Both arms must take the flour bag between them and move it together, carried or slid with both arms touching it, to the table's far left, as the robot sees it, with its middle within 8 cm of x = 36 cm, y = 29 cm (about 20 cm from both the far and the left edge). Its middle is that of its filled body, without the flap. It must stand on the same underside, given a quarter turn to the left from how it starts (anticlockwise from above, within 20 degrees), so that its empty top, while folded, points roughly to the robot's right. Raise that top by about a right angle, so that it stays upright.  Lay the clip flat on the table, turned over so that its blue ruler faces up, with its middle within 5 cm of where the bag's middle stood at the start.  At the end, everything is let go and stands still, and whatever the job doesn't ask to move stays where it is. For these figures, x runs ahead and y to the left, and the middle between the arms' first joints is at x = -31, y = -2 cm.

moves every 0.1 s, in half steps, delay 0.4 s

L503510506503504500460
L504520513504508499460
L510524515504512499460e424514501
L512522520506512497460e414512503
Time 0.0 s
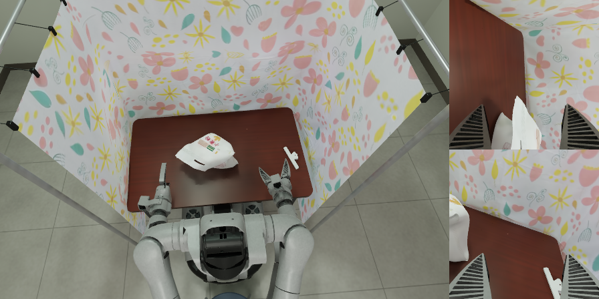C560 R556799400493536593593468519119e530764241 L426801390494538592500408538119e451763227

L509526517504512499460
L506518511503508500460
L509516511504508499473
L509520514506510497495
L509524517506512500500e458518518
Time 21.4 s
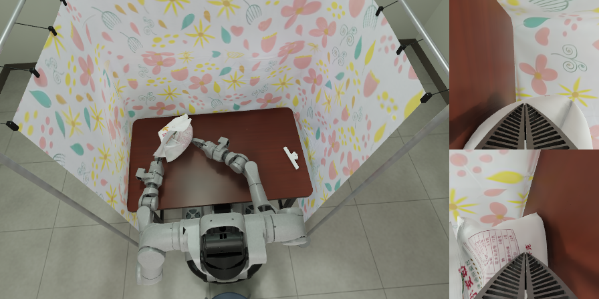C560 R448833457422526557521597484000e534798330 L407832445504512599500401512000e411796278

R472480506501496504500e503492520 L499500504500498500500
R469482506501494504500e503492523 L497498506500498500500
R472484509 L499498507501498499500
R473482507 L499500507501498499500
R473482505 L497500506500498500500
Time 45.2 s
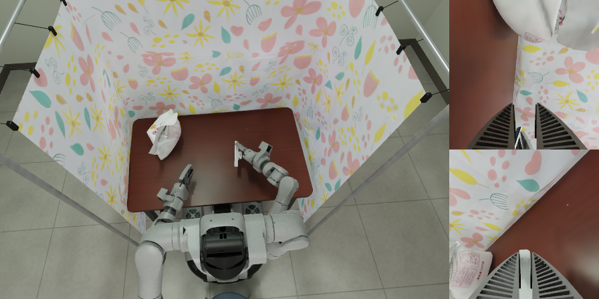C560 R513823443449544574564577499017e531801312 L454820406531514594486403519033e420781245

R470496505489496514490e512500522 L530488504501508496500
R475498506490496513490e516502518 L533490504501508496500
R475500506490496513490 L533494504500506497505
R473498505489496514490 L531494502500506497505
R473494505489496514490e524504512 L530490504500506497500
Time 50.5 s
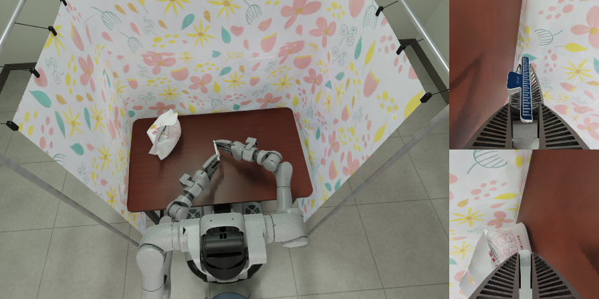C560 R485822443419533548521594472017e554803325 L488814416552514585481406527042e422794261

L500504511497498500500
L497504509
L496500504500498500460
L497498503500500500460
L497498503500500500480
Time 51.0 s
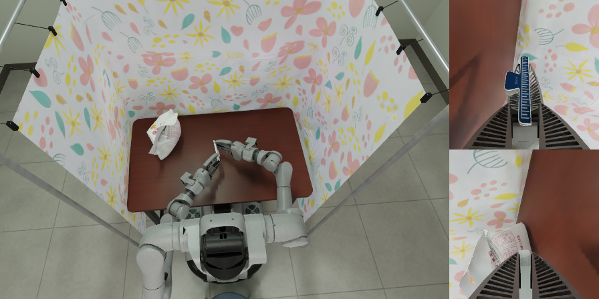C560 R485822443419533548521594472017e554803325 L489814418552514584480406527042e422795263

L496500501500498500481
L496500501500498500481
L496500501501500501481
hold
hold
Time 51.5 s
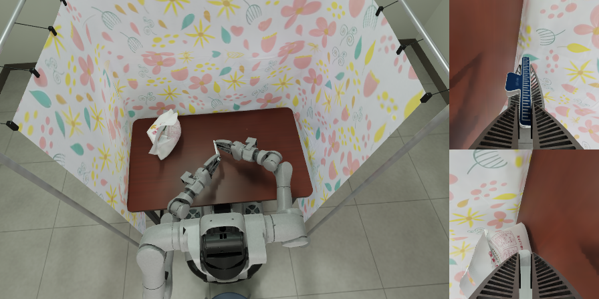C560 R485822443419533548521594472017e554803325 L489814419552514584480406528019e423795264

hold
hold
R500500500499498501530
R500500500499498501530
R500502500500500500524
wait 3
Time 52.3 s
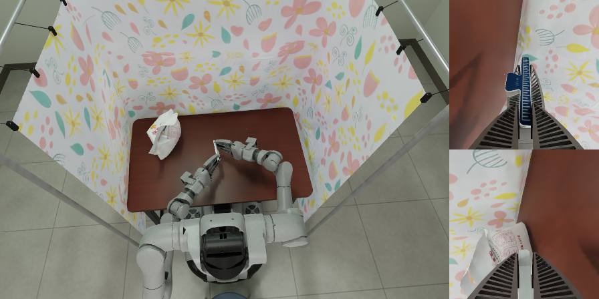C560 R485822443418533548521594472032e554803325 L489814419552514585480406528019e423795264

hold
R510498493 L501502499500502506490
R520494488 L500506500502504510490
R527490487 L500506500502504513490
R527490484 L500506500503506514490
R527490484e542502482 L500504500503506514490
R518496490e542500485 L501504499502504510490
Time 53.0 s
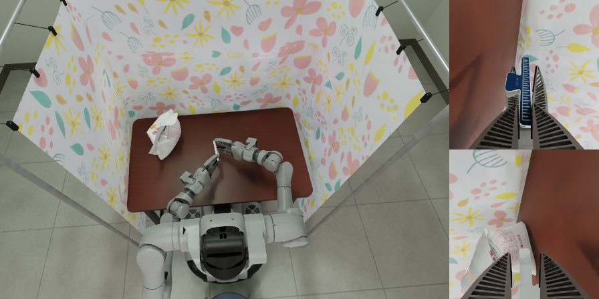C560 R485821443418532548521594472045e555803325 L488815419552515584483405528019e422795264

R521500490 L501502499503504508490
R521492487500504500500 L501504499503506511490
R527490487 L500504500502506513490
R527492484499504499500e534500471 L501506499502506513490
R528492485499504499500e541498470 L501504499502506513490
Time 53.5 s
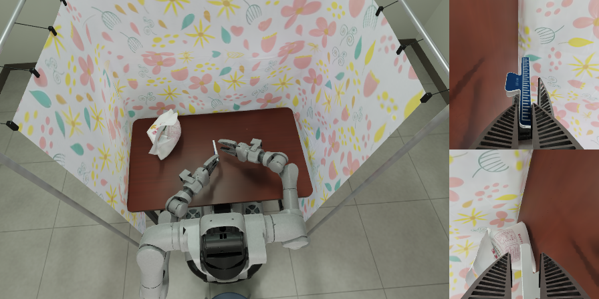C560 R491819439418532548521594472045e561803321 L488817419553519583494404526019e419795266

R521496487 L501504499503504511490
R521496487500506500500 L500502500503504511490
R525490488500508500500 L503502500502504510490
R524492484500508500500e525498463 L503504500503506511490
R525492485500508500500e529496461 L501504499503506511490
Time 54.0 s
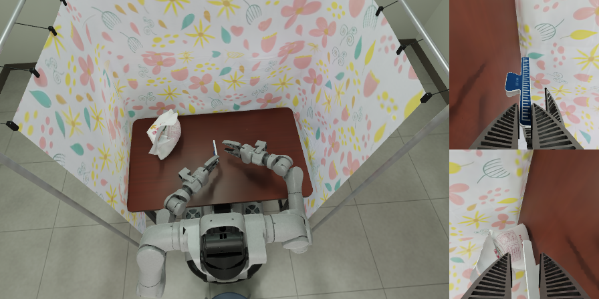C560 R497817436420533550520594471045e567803315 L487818419554523581506403524019e415795269

R525496483499506499500 L501506499502506513490
R527492484500506500500 L501506499502504513490
R518494490 L501500499502502507490
R515494490500506500500 L503502497502504507490
R521490490500508500500e518494467 L501506499502506510490
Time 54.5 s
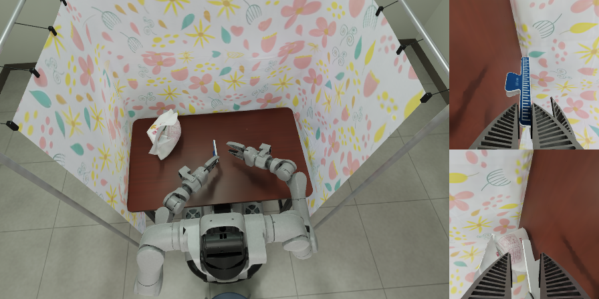C560 R502815433423533555518594470045e571803308 L487820420555526580515404522019e413794270

R525494485499508501500e521492464 L500506500503506511490
R527494484500508500500 L500506500502504513490
R525492483500508500500 L500506500502504513490
R525492485500508500500 L501502499503506511490
R517496491 L503502497502504507490
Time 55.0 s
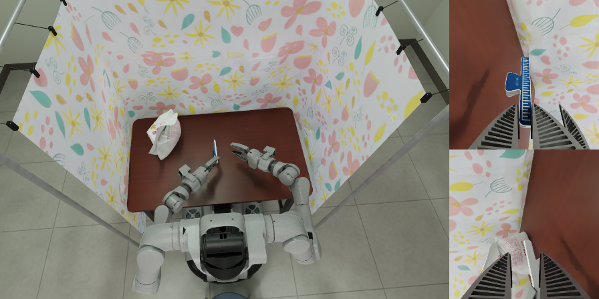C560 R508813430427533560517594469045e573802301 L487821420555530578525405519019e410794272

R507500496 L500508500503506517490
R503498500e514494494 L499516499505512530490
Re515494496 L499516499506514534490
L499514501508514535490
R497498497 L499514501508514535490
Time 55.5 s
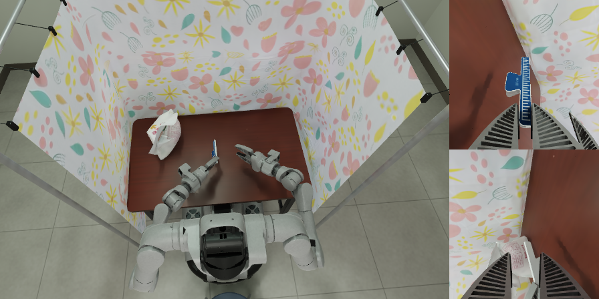C560 R513811427430533563515594468045e574801294 L486823420554534577535408516019e407793275

L497514500508514535490
L497514500508514535490
L497514500508514535490
L496514501508514535490
L496514501506514534490
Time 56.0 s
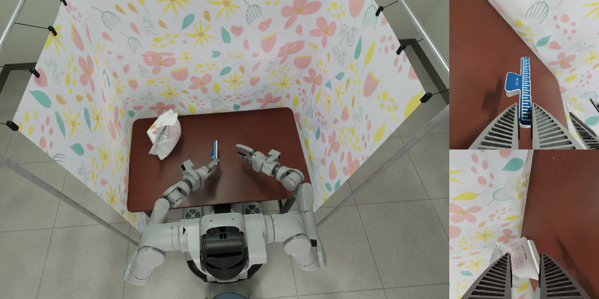C560 R513811428430533564515594468045e576801294 L485828420550546573563422506019e401791283

L494514503508514535490
L496514504508514535490
L496512504508514535490
Re511496497 L493512504508512535490
Re511496497 L493512504508512535490
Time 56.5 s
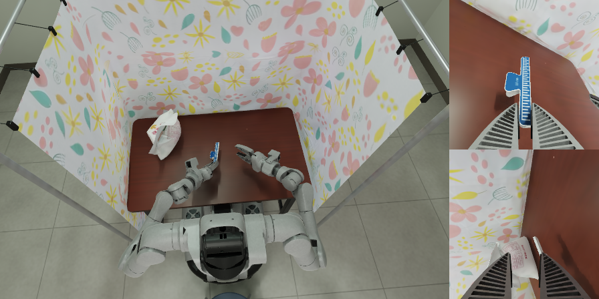C560 R513811427430533564515594468045e576801293 L484833420543557570584446493019e397789292

L494510506508514535490
L496502504505508521490
L497502506504504513490e514510505
L500510500503504511490e517514500
L508514494500506508490
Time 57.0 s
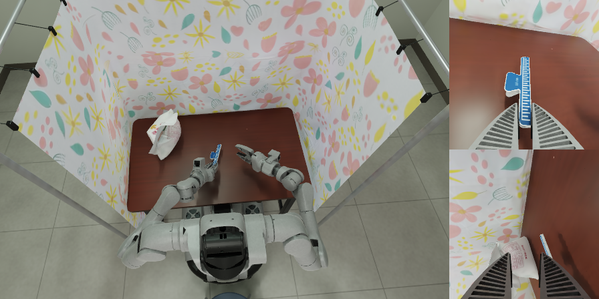C560 R513811427430533564515594468045e577800293 L483838420532565569595475480019e395789302

L503514497502506510490
L500512500502504510490
L500512500500504508490e514510500
L499508501502502507490e517512494
L504508496
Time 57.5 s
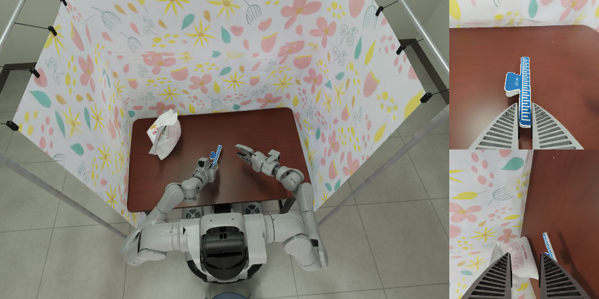C560 R513811427430533564515594468045e577800293 L482840421527566570596488475019e397790306

L506512494500502503490
L504512496
L501510499501502504490
L500510500e511508497
L500508500501502504490e514510497
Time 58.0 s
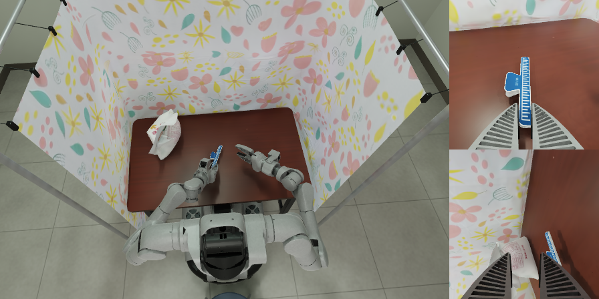C560 R513811427430533564515594468045e577800293 L482842421524567570596494472019e399791307

L506512494499502504490
L506512494
L501510499500500503490
L501506499
hold
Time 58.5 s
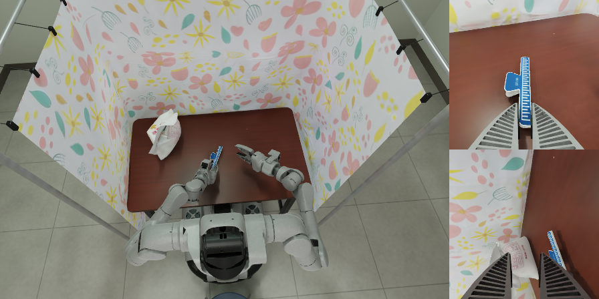C560 R513811427430533564515594468045e577800293 L482845421523567571596498471019e400792306

hold
hold
L499498501501500501527
L499500501500500500527
L500500500500500500523
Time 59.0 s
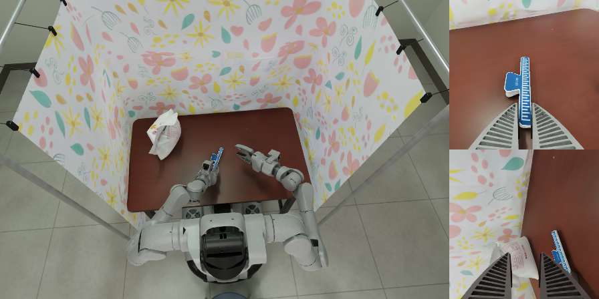C560 R513811427430533564515594468045e577800293 L482847420522568570595500470019e401792307

hold
hold
hold
hold
L498476493
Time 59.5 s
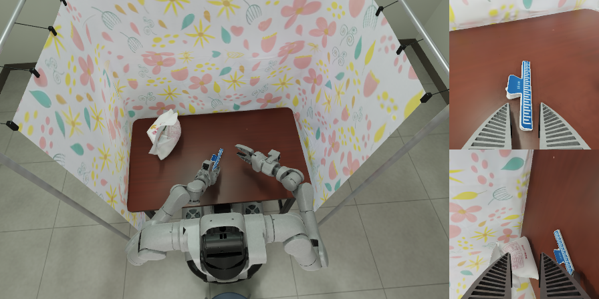C560 R513811427430533564515594468045e577800293 L482846421522567571596500470045e401792306

L498452487
L498438479507502498500
L498434473513502496500
L492434465517500494500
L492434462523500494500
L497466472513502496500
L500496483e494494475
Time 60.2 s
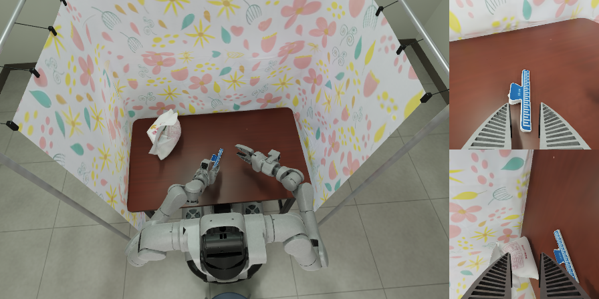C560 R513811427430533564515594468045e577800293 L481836418522565573595500470045e400792304

L500502494e505504489
L503502497
hold
hold
hold
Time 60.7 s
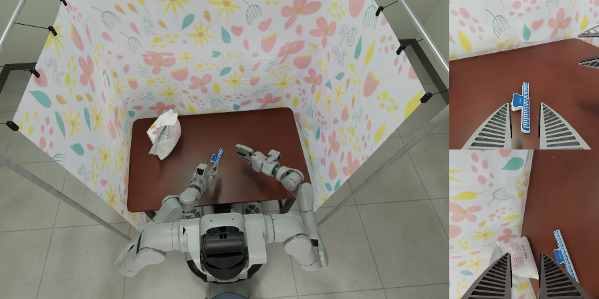C560 R513811427430533564515594468045e577800293 L480826413525555579595500470045e394787294

hold
hold
hold
hold
hold
hold
